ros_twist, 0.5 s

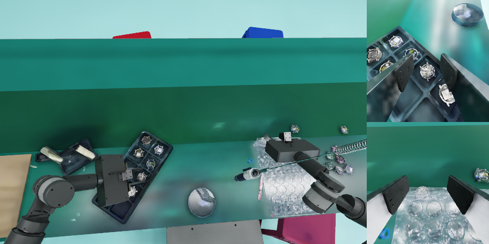R 582 -213 72, 68 1 -74, 0 -100 -1, 59. L 455 355 72, 12 -66 -74, -98 -17 -1, 40. Camera 373 240 821, 36 -8 -93, -7 -100 6

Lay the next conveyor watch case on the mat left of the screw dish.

right_twist: {linear: {x: 0.037, y: 0.023, z: -0.025}, angular: {x: 0.00, y: -0.10, z: -0.01}}
right_gripper: {position: 0.058}
left_twist: {linear: {x: 0.000, y: 0.000, z: 0.000}, angular: {x: 0.00, y: 0.00, z: 0.00}}
left_gripper: {position: 0.040}
